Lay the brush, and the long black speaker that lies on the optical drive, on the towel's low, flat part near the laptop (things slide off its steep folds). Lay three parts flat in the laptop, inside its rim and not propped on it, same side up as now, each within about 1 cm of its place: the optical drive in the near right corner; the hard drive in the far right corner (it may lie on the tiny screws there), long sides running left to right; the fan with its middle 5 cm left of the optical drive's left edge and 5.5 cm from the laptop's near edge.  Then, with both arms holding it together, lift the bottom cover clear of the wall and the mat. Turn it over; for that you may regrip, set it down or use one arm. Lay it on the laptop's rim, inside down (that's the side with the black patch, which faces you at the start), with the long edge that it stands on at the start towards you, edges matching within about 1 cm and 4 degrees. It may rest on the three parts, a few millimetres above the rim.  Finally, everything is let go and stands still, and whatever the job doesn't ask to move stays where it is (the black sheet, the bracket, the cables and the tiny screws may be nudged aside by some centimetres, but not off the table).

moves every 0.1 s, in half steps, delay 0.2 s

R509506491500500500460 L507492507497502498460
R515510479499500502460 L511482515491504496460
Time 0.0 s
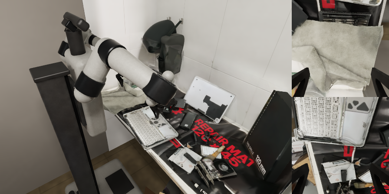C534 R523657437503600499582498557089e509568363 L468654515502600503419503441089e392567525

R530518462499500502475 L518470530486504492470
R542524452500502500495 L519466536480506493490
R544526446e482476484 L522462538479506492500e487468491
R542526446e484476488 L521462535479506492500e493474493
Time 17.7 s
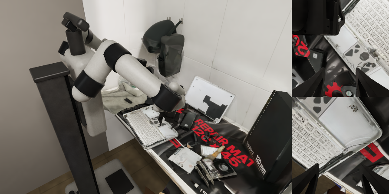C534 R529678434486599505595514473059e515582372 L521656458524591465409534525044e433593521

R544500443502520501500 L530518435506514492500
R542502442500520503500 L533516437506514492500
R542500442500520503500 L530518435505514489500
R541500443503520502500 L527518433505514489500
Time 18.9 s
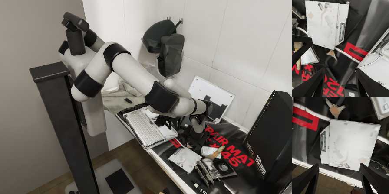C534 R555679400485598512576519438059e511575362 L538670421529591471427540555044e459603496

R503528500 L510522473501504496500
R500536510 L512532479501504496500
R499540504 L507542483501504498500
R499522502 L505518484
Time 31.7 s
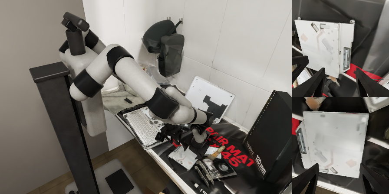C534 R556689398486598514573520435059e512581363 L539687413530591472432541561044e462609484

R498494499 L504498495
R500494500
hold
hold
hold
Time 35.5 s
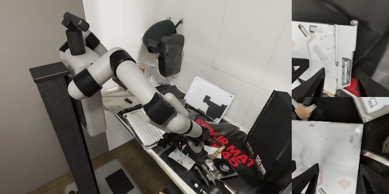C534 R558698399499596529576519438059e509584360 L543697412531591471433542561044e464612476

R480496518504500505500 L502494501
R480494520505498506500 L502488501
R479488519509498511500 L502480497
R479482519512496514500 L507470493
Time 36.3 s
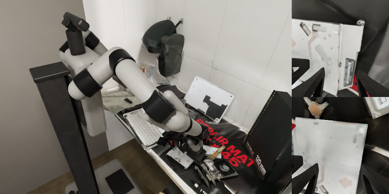C534 R556694398495595532575524439060e509581358 L542694412529592473433540562045e464611478

R469464532515498516500 L502450501497500498500
R456464537514500515500 L490446507497504498500
R440476548512502514500 L476462522498506496500
R432490557512504514500 L472478532498508496500
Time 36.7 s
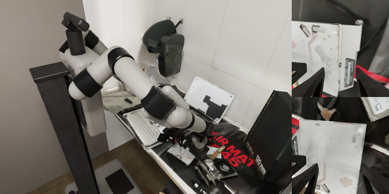C534 R555686399490592537574532441061e508576357 L541687413529592472433540563045e463609482

R425500559509506511500 L465490534498510499500
R428500559507508507500 L466486530497510498500
R430498558505508506500 L467482525496510495500
R430498558507506507500 L467482525496510495500
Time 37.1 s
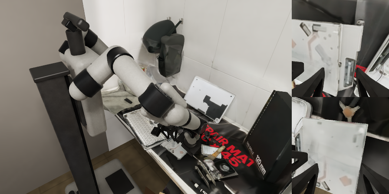C534 R546684406489591541569536438061e506573356 L533686421526592471437539567045e459606492

R430496558507506507500 L467484525495510496500
R430496558507508507500 L467484525495510496500
R430496558508508506500 L465484524495510496500
R430496558506508505500 L465482524495510496500
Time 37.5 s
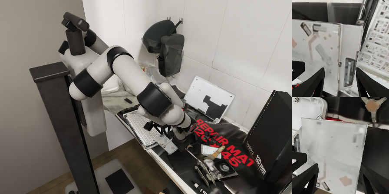C534 R536684413492591542565536433061e505572355 L525686428525592469442539571045e454603501

R429496557505508506500 L465482521495512496500
R429496557507506507500 L465484521495512496500
R429496560507506507500 L465484521497510498500
R428496562507508507500 L464486523498510496500
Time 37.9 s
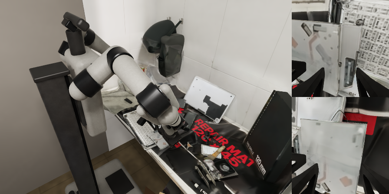C534 R527684420496591542560536428061e504573354 L516685436522592467447540575045e448599508

R430494558508506506500 L467486518496510495500
R438492551508504506500 L473486513495510496500
R447492546507504507500 L481484506495508496500
R460492538507500507500 L492484497495504496500
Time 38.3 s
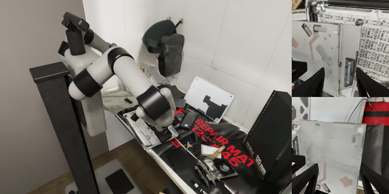C534 R518685426499590543555536425061e505575355 L507685443520592466451540578045e443595513

R461494536508500506500 L493484493495504496500
R463492535506500505500 L493484493495506496500
R459492537507500507500 L492486494497506498500
R464492536507500507500e507502515 L496486492497504498500
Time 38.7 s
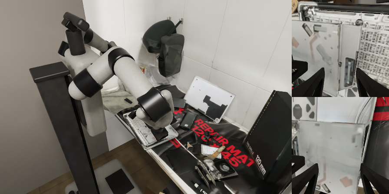C534 R514685429500590543553537423061e505577355 L504685446520592465453540579045e440592515

R466492533508500506500e507498515 L497486488495504496500
R476486537508498503500 L498484486495504496500
R483482540509498501500 L498484486495504496500
R476486537508498503500 L496486485494506498500
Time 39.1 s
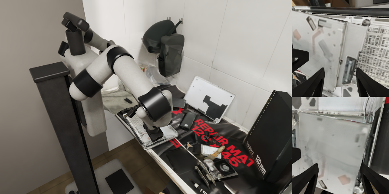C534 R509687429498591542550537422061e505578356 L502685448519592466455539580046e439591516

R477486535509498504500 L497486483494504498500
R478488531508498506500 L502486484495502496500
R477488528508498506500 L505486484495502496500
R478488526506498505500 L506486482495502496500
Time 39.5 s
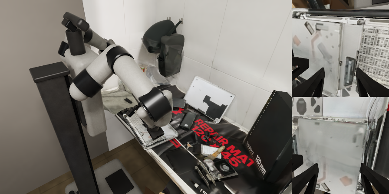C534 R509686431500590543550537422061e506578357 L500685449518592465456539581046e438590517

R478488526506496505500 L507486480495502496500
R478488526508496506500 L507486480495502496500
R478490526508496506500 L507486480494502498500
R478490526508496506500 L507486480495502496500
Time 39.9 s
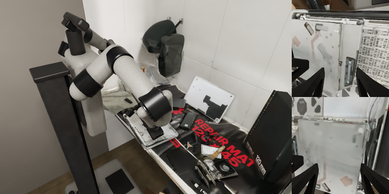C534 R509686432501590543550537422061e506578357 L500685449518592465456539581046e438590517

R478490526508496506500 L509486481495502496500
R477496528508496506500 L506494485495502496500
R475504531508496506500 L506500485495502496500
R475514531508496506500 L503510485495502496500
R476522527506496505500 L501516481494502498500
R477520525506498505500 L502516477494502498500
R481518523508498506500e510514520 L505514476494502498500
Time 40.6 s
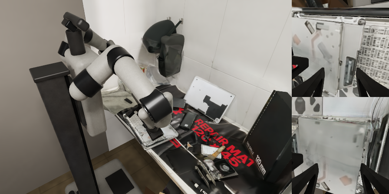C534 R508689432500590543550537422061e506581358 L500688450519592466456539581046e438591517

R487508515508496506500e508498516 L503510482494502498500
R495494511508496503500 L501506488494502498500
R502488504506498502500 L498506496
R502492494505498504500 L497508500
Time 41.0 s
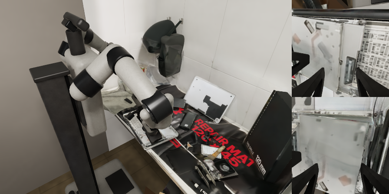C534 R507693432499590544550538422061e507583360 L500692450519592465456540581046e439594516

R501484491 L497504500
R500476493
R502462487 L500500497
R505452484 L502500494
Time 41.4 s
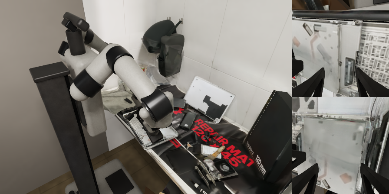C534 R509691431498589546550541424061e507580359 L500693450519591463457542580045e439595516

R508448479e481442489 L505500489
R508448479e478442489 L508500486
R512446484 L509500484
R513442485 L511500488
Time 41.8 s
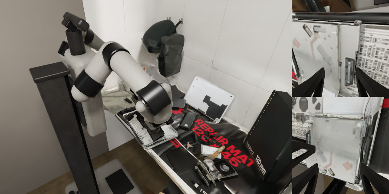C534 R509683427497589546550541424061e504571356 L500693448519590462458543580045e439596515

R504464491 L513500489
R502488497 L513500489
R495498504 L509500494
R493498503 L507500497
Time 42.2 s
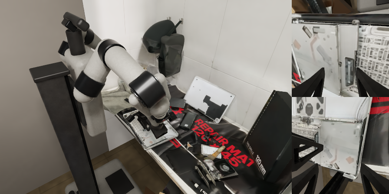C534 R512674425499589546551540424061e500564354 L501693445519590462459543581045e440597514

R493498503 L500496503
R493498503 L497492510
R494498501 L497470515
L497454515
